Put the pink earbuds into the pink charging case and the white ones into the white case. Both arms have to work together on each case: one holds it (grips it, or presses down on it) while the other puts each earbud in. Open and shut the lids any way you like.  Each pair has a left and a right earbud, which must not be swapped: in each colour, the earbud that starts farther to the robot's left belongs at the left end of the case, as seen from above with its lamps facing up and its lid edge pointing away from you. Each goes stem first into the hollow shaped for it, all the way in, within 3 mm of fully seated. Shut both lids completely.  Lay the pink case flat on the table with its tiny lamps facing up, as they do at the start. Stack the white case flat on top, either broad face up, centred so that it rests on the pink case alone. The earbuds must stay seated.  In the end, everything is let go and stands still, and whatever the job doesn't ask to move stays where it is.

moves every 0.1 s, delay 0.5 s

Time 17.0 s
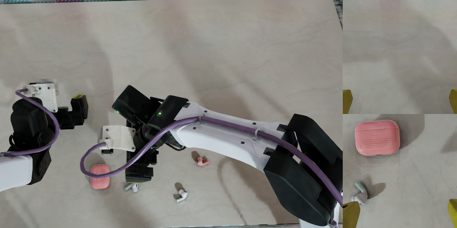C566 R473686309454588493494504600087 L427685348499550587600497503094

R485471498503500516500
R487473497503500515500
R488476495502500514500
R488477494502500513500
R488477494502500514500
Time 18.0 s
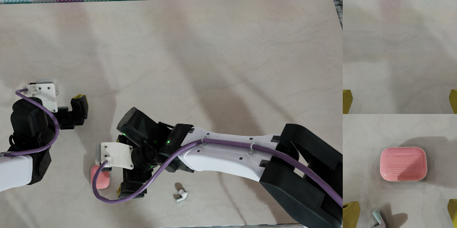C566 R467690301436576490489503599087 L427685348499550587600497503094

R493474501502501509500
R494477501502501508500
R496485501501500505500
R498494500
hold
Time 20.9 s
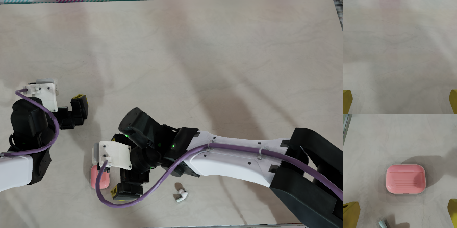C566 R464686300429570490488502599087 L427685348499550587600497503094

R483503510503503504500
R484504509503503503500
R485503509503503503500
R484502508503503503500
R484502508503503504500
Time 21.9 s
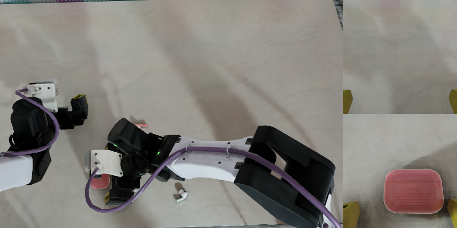C566 R458695298431572489488504599087 L427685348499550587600497503094

R489497508503503503500
R491498507503502503500
R495499505502502502500
R497499503
R499500501
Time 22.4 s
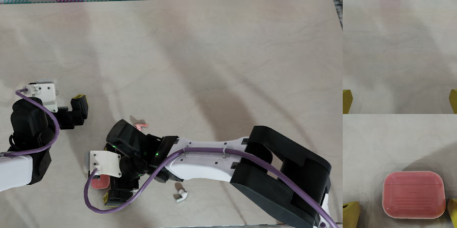C566 R458696298431571489488504599087 L427685348499550587600497503094

hold
hold
hold
hold
hold
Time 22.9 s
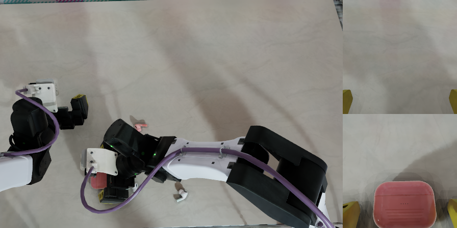C566 R455695300429570493491501600087 L427685348499550587600497503094

R501502499
R501502499
R500503499
R500502500500499500460
R500501500500499500460
R500500500500500500478
R500499500500500500487
R500499500500500500487
R500499500500500500487
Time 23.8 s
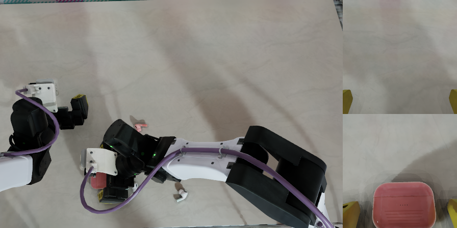C566 R455696300429570493491501600078 L427685348499550587600497503094

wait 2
L503498501498502501460
L506496502497505503460
L512491505494511506460
L518481509493516509460
L523474511492520511460
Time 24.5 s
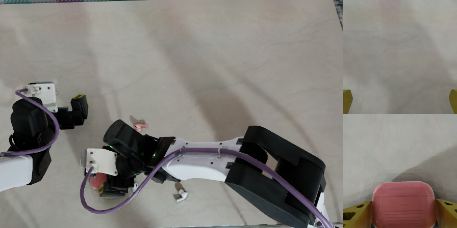C566 R455696300429570493491501600060 L427685348499550587600497503094

L526474508491523511474
R500489500 L527481504488525511492
R500479500 L527485500486526511500
R505467505500499502490 L527486498487526511500
R510456510500499503490 L527488497487526510500
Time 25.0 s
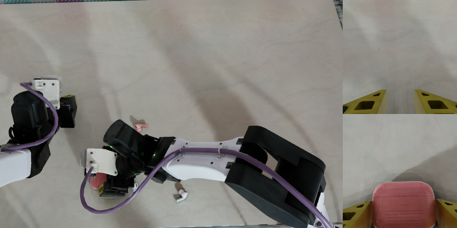C566 R455696300429570493491501600060 L430683351504556583600502493008

R512454511500498504490 L522495494488521508500
R517457520500497508490 L520500493488520506500
R524467528500496510490 L519502493488519505500
R530477531499495511490 L520498496489520505500
R525484519499494508490 L517496496492516503500
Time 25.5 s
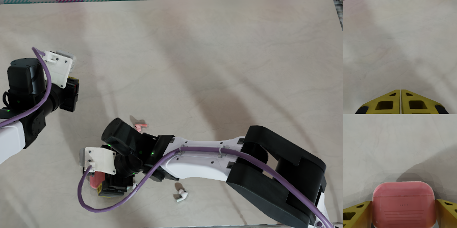C566 R455693300430571492491502600060 L438673356518566573593512466000

R523485515500492510490 L517495495493516503500
R522483517500491512490 L518496495492517503500
R525483523500491515490 L520494498492518503500
R522485521500493513490 L518494497493516502500
R520488522500492514490 L518494494493516501500
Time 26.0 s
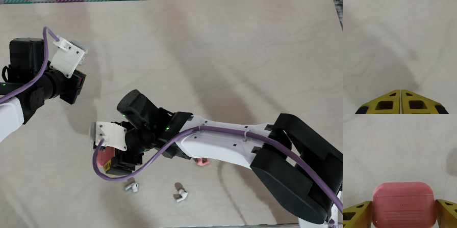C566 R461685313424565493493502600060 L443671357526573563585513449000

R517491522499490515490 L518495494492517501500
R516492527498489516490 L521493496492519501500
R513493524499491514490 L518495495493516500500
R510489527499491516490 L519494493492517500500
R506487527499490518490 L520494492491519499500
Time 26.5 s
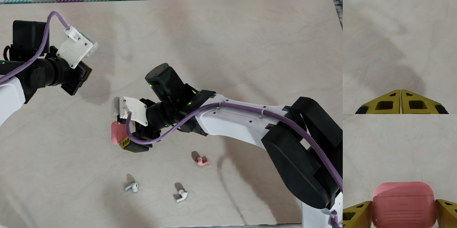C566 R469681325417555490490503599060 L447667358533577554576513436000

R505487532498489520490 L522491495491520499500
R502488534497489521490 L524491493491522498500
R500487536496489522490 L525491490490523498500
R497487529496489520490 L523493488490521498500
R492487522495490519490 L520501486491518498500
